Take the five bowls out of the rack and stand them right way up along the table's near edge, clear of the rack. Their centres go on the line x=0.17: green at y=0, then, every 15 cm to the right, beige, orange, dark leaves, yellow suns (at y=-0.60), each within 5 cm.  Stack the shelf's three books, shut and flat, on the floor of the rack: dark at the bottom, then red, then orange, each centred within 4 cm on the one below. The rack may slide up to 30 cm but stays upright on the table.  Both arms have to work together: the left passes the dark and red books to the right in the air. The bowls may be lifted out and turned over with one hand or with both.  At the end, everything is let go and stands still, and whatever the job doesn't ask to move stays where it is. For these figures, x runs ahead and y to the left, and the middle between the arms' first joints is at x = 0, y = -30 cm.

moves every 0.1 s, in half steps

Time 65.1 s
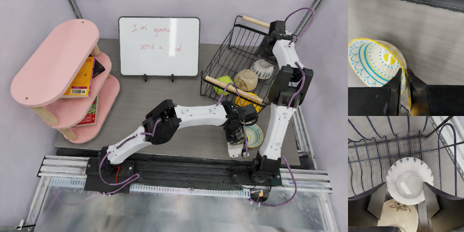C562 R620698437536579550580502440068 L574713335539589478408539493005

R505490482492502500500 L496504496
R501490486 L496504496
R498494494 L496504496
R495490512506498498500 L496504496
R495496512506498498500 L496504496
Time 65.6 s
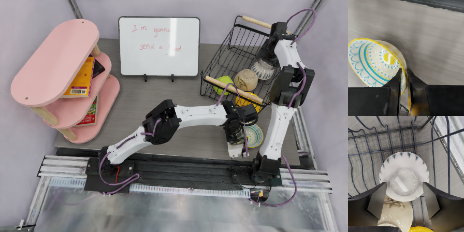C562 R621700433535582545580500439068 L574713335539589478408539493005

R495500512506498498500 L496504496
R497504512506500496500 L496504496
R497504510 L496504498
R495502510 L498502498
R495502510 L498502498
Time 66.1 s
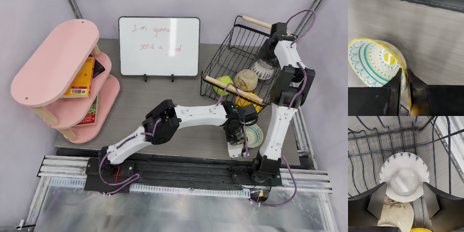C562 R621700433535582546580500439068 L574713335539589478408539493005

R495504510
R495504510
R495502510
R495502510
R495504510
R495504510
R497502510
R497502510
R497502510
R497502510
R497502510502500498460 L498502498500500500527
R495502510502500498460 L498502498500500500527
R495506510502500498460 L500500500500500500524
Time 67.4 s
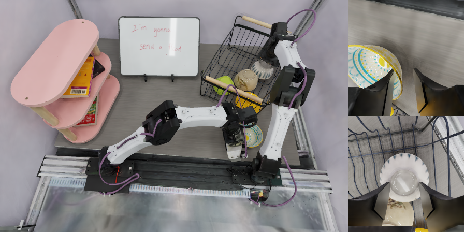C562 R621699434535581547580501439054 L572715333536590477407536494030

R494508506500498498460 L511490509
R494508506500498498460 L511486515502498494500
R496508506500500498460 L511486515502498494500
R498508506 L511486515502498494500
R500508506 L513486513502498494500
R500508506 L513486509502500494500
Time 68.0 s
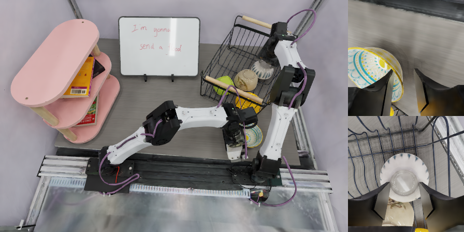C562 R621699434535581547579501439054 L573715332536590476407536494031

R501478520506500496490 L494454506
R502446536514500493490 L474422503
R500408540519500489490 L462402502495494488505
R496372542527500486490 L456380500489490479505
R479350527532496496490 L464384500482484467505
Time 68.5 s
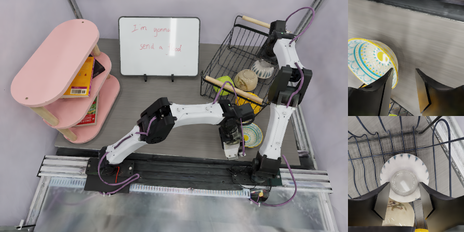C562 R621699435537581545579498439054 L567708333538589475407536490036

R481352525534496498490 L490404503488486467500
R471338512538494508490 L506432504486484463500
R475338513538494508490 L514458499488490473500
R479338515540494506490 L506470498491494480500
R485346521540496504490 L510460499497496482500
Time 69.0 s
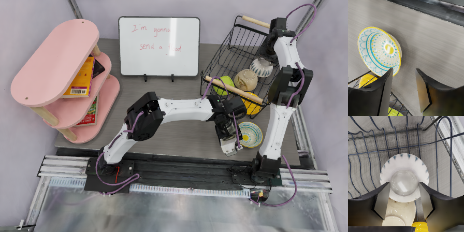C562 R619695435534582546581500441054 L566703333549583472413545481037

R489360521538498502490 L510456501499498484500
R485360519538498504490 L504458500497496484500
R468346500541494516490 L498448500490490472500
R470348502541494516490 L498452502491490474500
R474360505539494512490 L502458504495492480500
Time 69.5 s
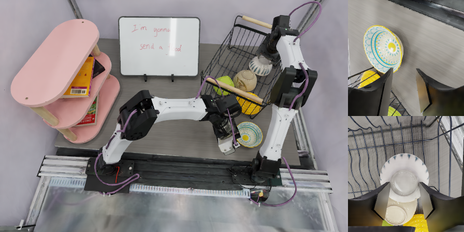C562 R615688432528582551582507443054 L565699333557577471418551475037

R464362500539492522490 L514460507491490474500
R470384500533492520490 L510482501491492480500
R455378484534490530490 L498480504484486473500
R451358479538488536490 L501462510482482465500
R459364482538490528490 L505458510486486469500
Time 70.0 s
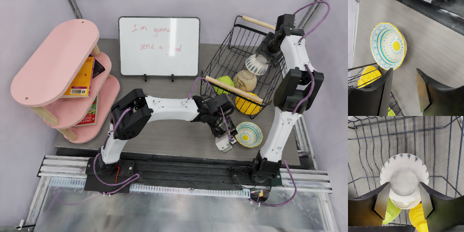C562 R609685429516583554582519446054 L563698333565569470425556466037

R470368494537492522490 L515454509490490472500
R461368490537490524490 L517450511488490469500
R449372479536488534490 L502456508484486467500
R451378477536488532490 L495464510484486471500
R445360475540486536490 L497448516484484465505
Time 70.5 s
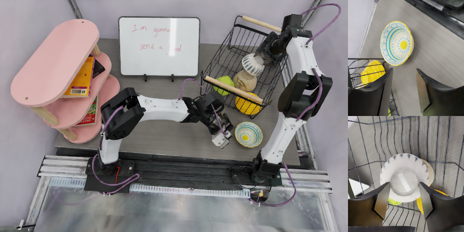C562 R603678422500582557579535450054 L562694335577556470436562454037

R437350475542484538490 L501434520482482461505
R449364487540486530490 L501446514486486469500
R455374490537488526490 L505450514488488473500
R449374487538486528490 L503444516490488470500
R438374473536484534490 L489444519486486469500
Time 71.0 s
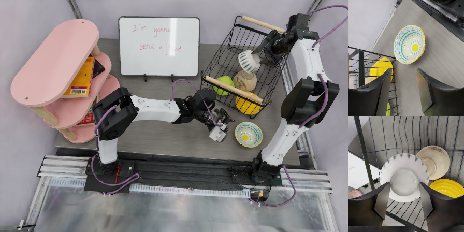C562 R594669416483577561573552456054 L560687337588539473452566442042

R434368470538484534490 L483444523484484469500
R428356464540482536490 L484430529484482465500
R445366479540486528490 L493440520490488470500
R439368475538484530490 L489438521488488471500
R436374473536482530490 L487440521488486471500
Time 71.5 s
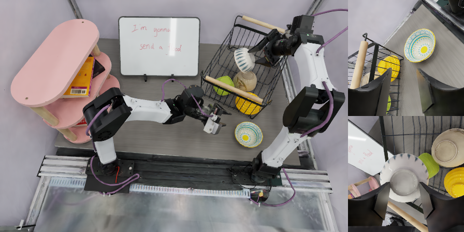C562 R586661410468570564566565462054 L556679341594524477467566432042

R426378458536478536490 L477434527484484467505
R417374446536476540490 L472426534482482465505
R419374444538476540490 L474424533484482465500
R419374440538476540490 L472420538484482463500
R416380435540474542490 L468420538482482461500
